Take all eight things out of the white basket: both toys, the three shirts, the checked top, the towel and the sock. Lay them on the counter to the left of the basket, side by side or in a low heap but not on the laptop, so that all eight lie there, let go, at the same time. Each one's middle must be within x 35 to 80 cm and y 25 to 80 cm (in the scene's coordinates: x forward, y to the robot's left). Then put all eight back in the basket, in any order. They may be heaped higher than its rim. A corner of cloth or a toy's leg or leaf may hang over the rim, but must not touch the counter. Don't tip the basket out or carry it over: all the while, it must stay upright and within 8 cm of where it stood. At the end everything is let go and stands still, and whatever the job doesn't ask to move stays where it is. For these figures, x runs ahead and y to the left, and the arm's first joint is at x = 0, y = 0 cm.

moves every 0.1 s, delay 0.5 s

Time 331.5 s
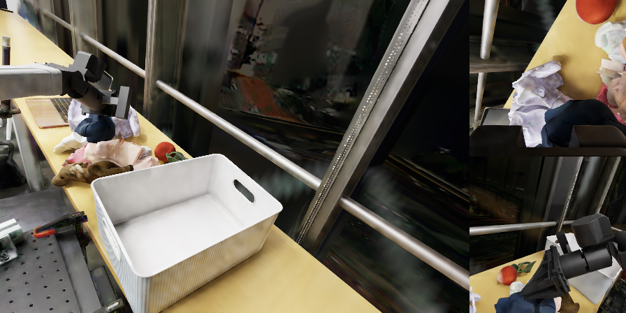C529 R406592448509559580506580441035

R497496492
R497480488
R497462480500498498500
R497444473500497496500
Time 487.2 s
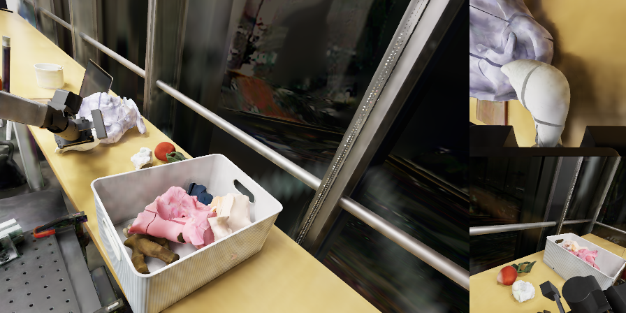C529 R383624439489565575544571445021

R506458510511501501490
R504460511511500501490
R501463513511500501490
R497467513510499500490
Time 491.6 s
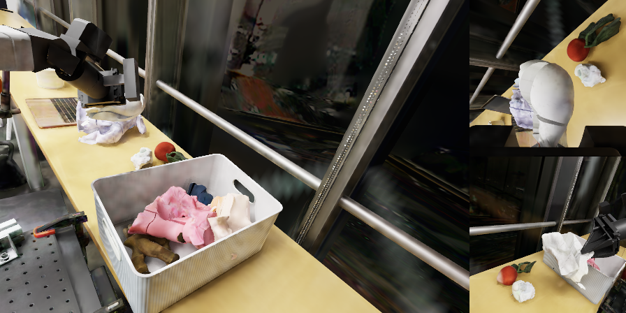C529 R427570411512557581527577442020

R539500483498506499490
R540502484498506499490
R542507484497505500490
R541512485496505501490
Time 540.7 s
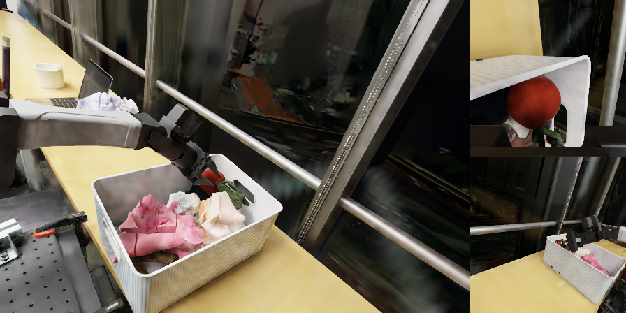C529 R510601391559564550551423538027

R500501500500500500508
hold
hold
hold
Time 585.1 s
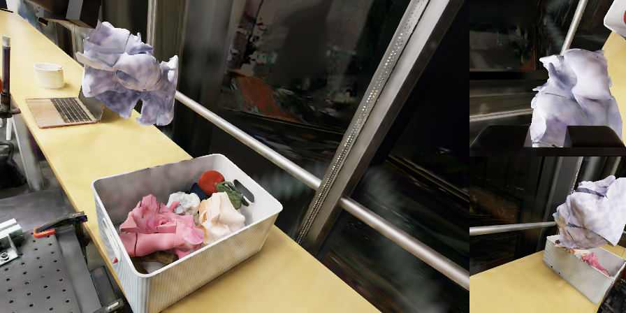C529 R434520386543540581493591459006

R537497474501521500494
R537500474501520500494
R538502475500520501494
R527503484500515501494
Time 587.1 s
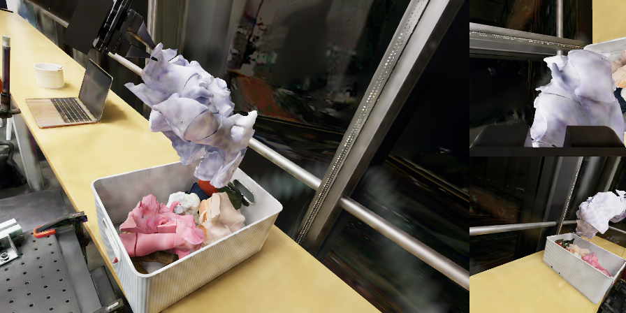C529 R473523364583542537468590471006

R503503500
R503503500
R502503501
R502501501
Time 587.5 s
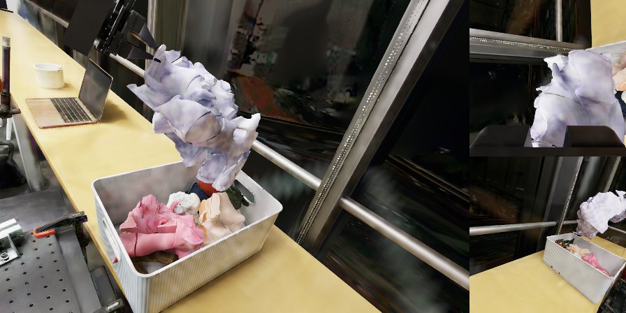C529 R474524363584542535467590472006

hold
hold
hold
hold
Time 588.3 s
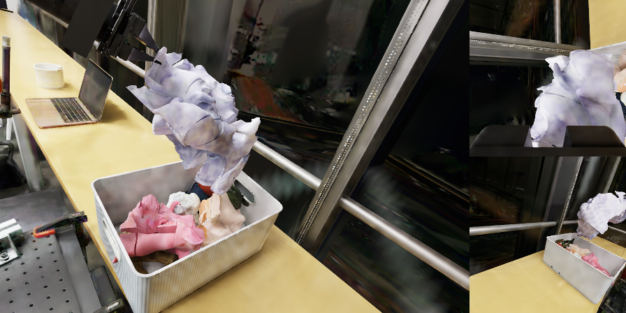C529 R475524363584542533466590472006

R499497500
R499498500
R499498499
hold
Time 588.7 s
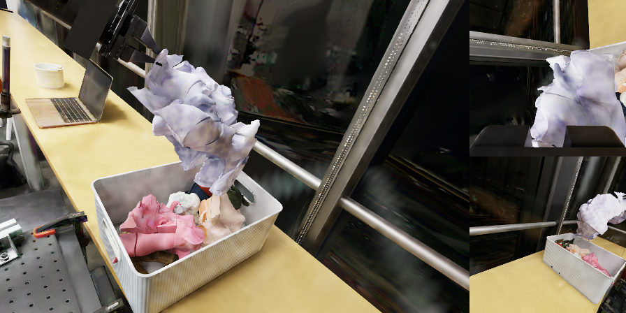C529 R475525363584543533466590471006

hold
hold
hold
hold
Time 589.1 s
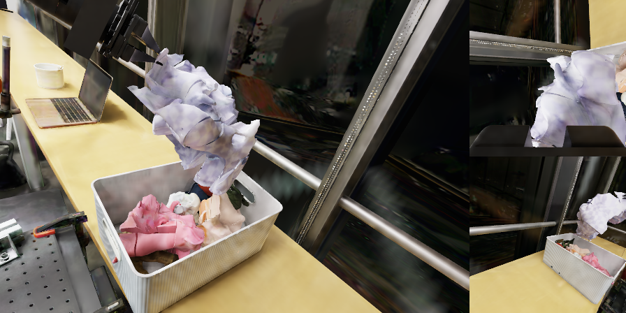C529 R475525364584542534466590472006

hold
R498502498
R498503498
R498502498
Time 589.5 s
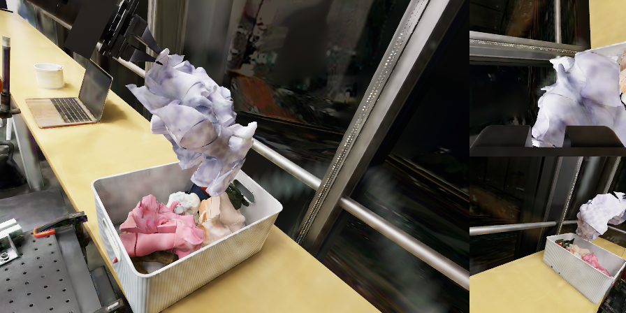C529 R475524364584542534467590472000

R498502498
R498502498
R498502498
R498502498
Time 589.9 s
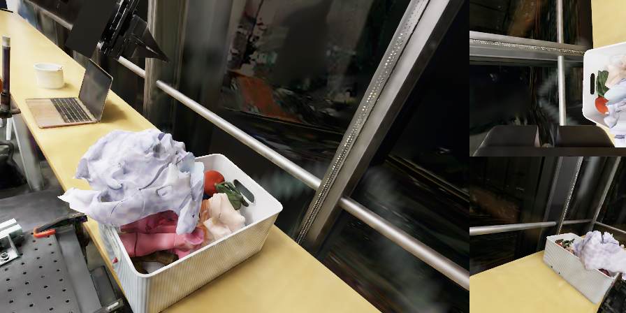C529 R475524364585541534467591473000

R498502499
R498501499
hold
hold
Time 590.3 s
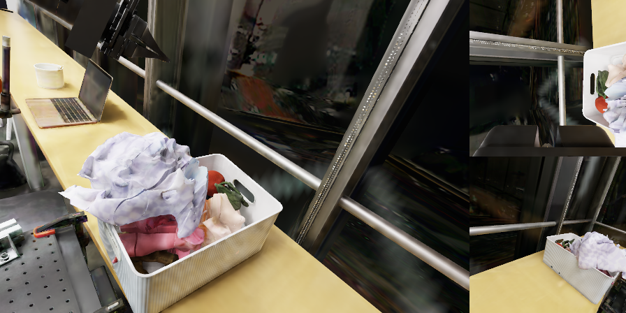C529 R475524364585541534467591473000

hold
hold
hold
hold
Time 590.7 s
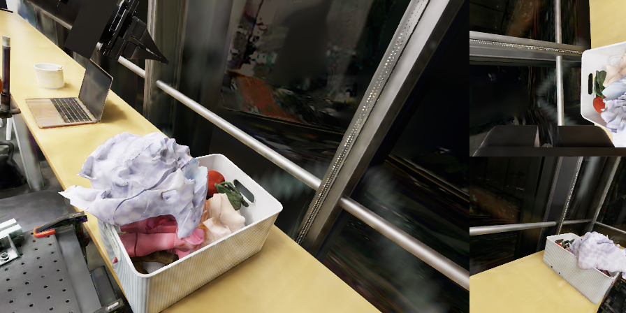C529 R475525364584542534467590472000

hold
hold
R500504500496497500514
R498507499492494499507
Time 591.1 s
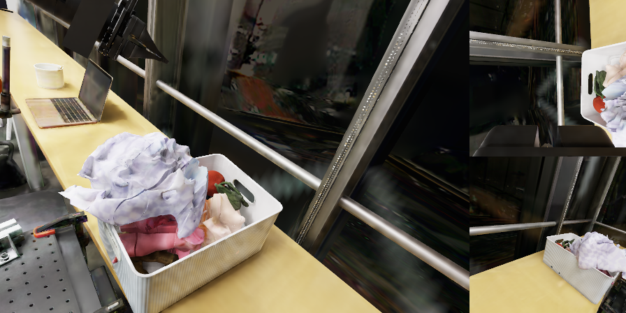C529 R475524363584542534467590472000

R497511498486490499509
R495513498482487498500
R493515498479484498513
R494517500478482497500
R495522502477481498510
R497527503475481498505
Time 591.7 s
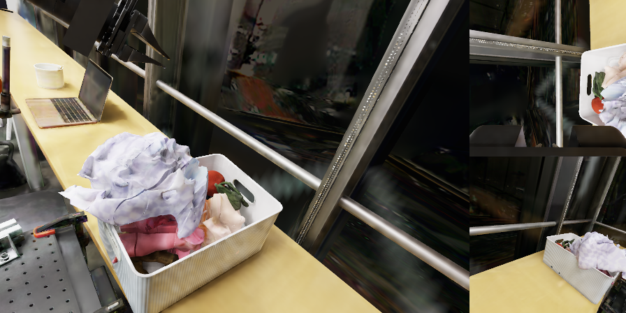C529 R475525363584542534468589468007

R497527503475480498510
R497527503475480498506
R497527502476480497510
R497526502477480496505
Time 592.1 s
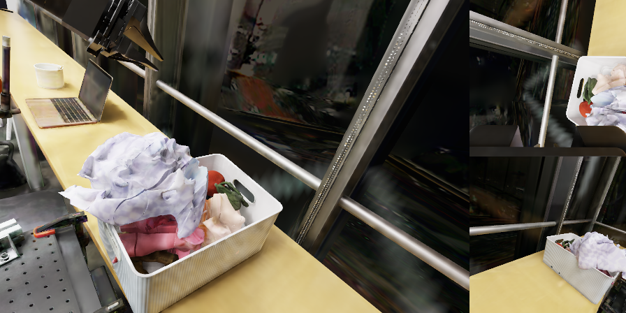C529 R472526360582545536476584451017

R497526502477480496509
R496526501477479496505
R496524500478479496510
R497526500477479496506
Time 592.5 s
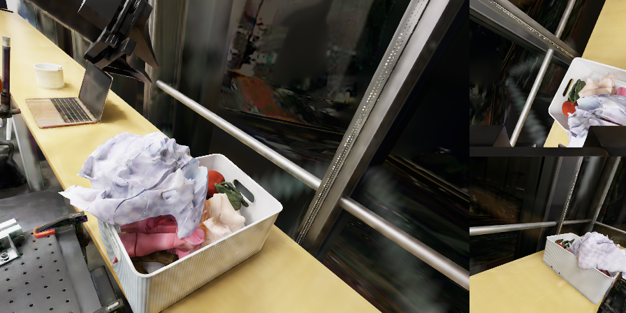C529 R470530359578550539488571431029

R496527499477479497509
R496527500477479498505
R496527500477479498509
R497528501478478498506
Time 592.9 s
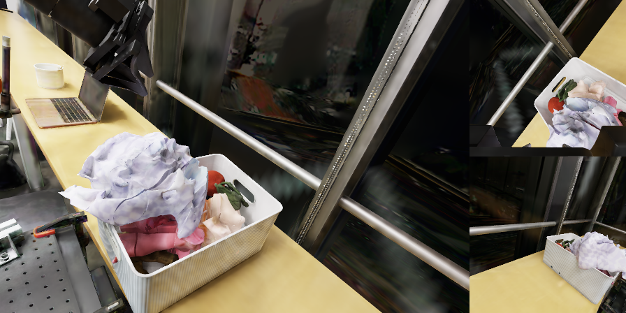C529 R469535357574554541507554416041

R497526502478477497509
R497524502480478496506
R498523504484482498500
R499522504486484499505
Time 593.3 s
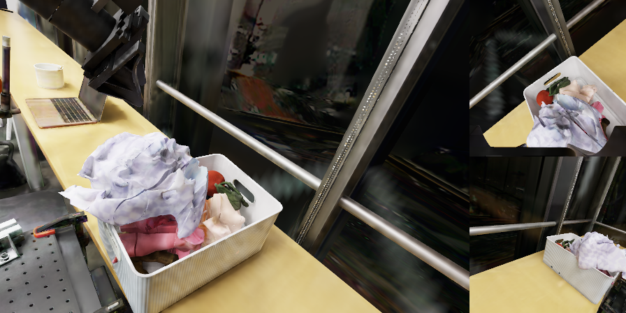C529 R467539355569559542524536410052

R497516505488485498505
R497515505488484497500
R496517505487484498500
R495515505488483497500
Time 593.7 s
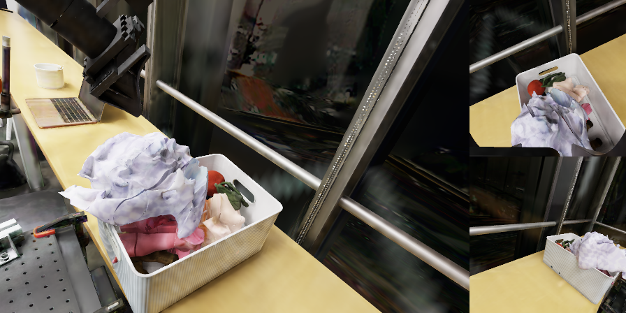C529 R466544353564564542540518410062

R495509505492486498500
R496508506495490499500
R497502506498493499500
R498501507499494499500
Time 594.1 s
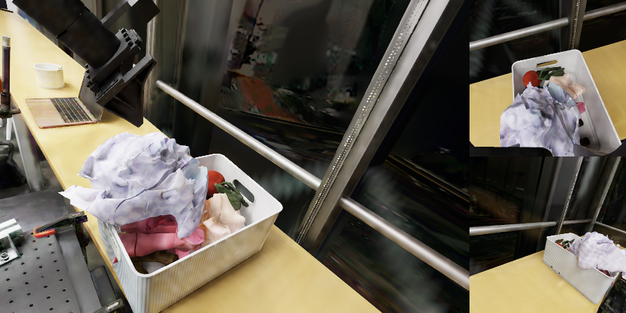C529 R466548353561568541550507414067

R498501507500495499500
R497500507500495499500
R498500506500496500500
R500498505
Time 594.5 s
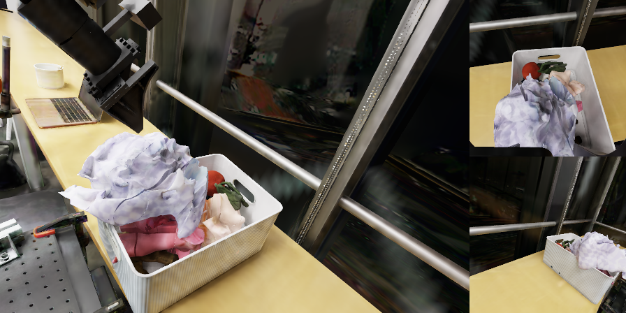C529 R465550352559570541557501418067

R501497503
R502497503
R502498502
R502501502
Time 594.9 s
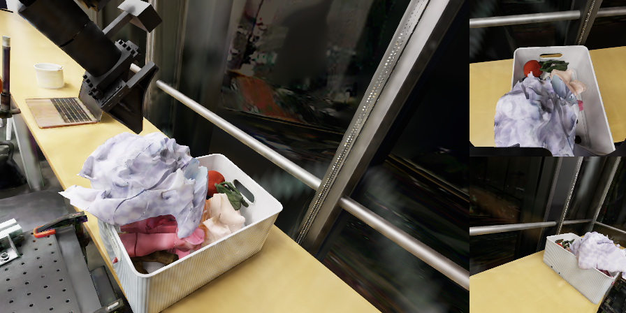C529 R465551353557570542560500420067

R502505501
R502506501
R502506501
R501505501
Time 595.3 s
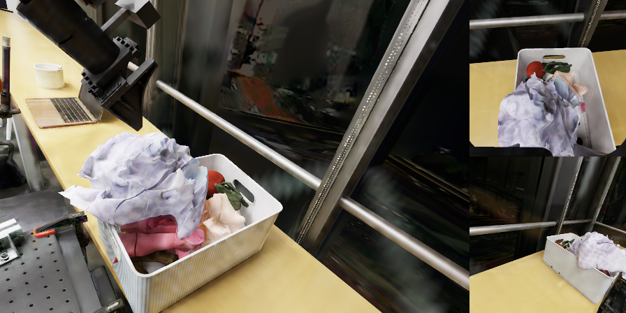C529 R464549354557569544561500421067

R500503500
hold
hold
hold
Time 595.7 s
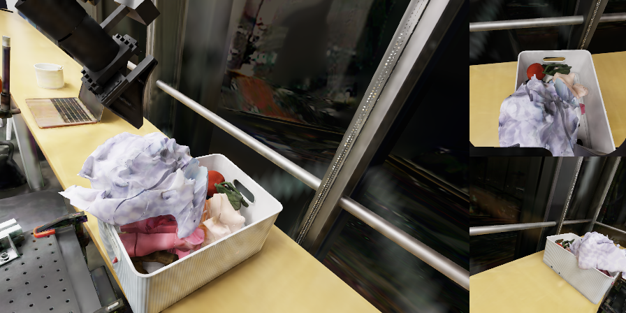C529 R465549354557569544561500421067

R507509493499500502500
R516516486497499504500
R523524480495498506500
R530528476494498507500
R530533478493496508500
R526535482493495509500
R516522489496495506500
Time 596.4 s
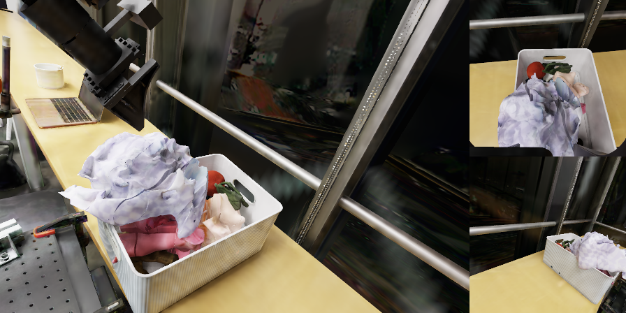C529 R465552354555571544562501422067

R512518495497496504500
R510514500499496502500
R512516501499497502500
R511513501
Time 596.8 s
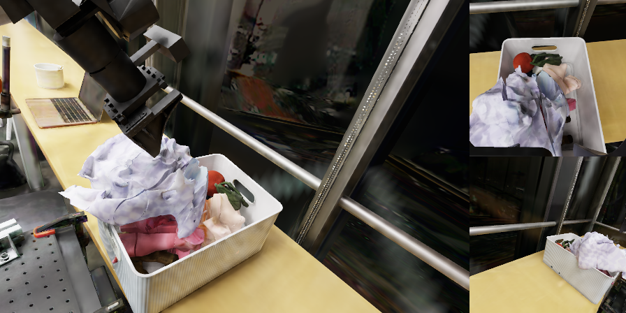C529 R475560347551576540561500421067

R513514501
R512512502499500500500
R512511502
R512512502
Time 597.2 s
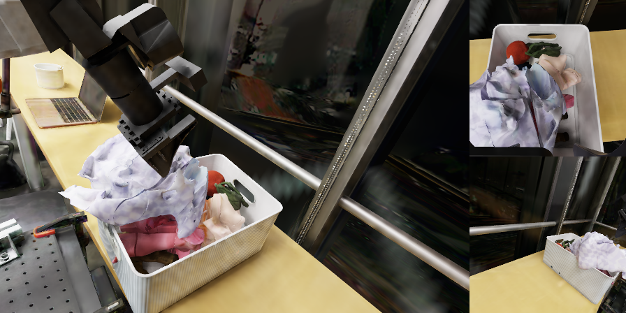C529 R479567346545581538564500423067

R511511501
R510511501
R509512501499501501500
R510512502
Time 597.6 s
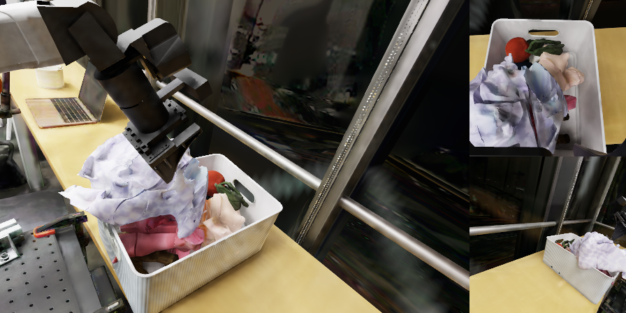C529 R481571347543582538565501424067

R510511502
R509506501
R507499500
R507496499
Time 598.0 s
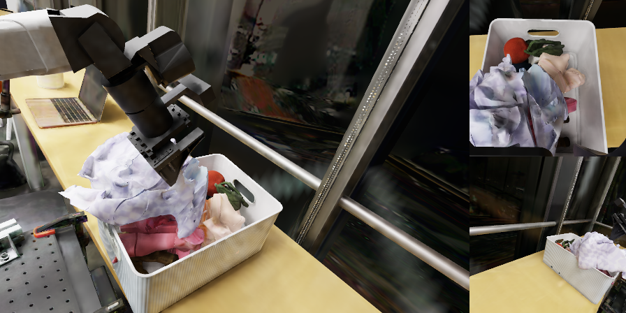C529 R482573348543582538566501424067

R507497499
R507497499
R506497499
R505497499
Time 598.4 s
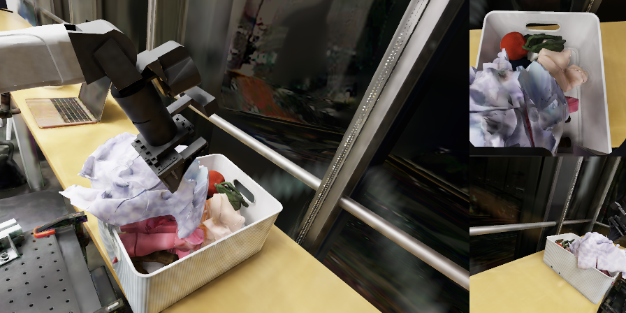C529 R483577348540584536565501424067

R504498499
R503498498
R502499498
R501499498
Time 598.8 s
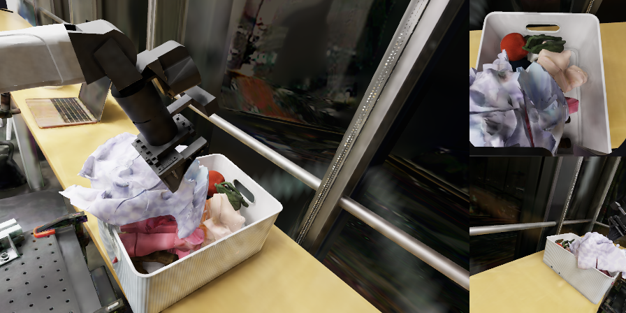C529 R483576349541584537566501424067

hold
hold
hold
hold
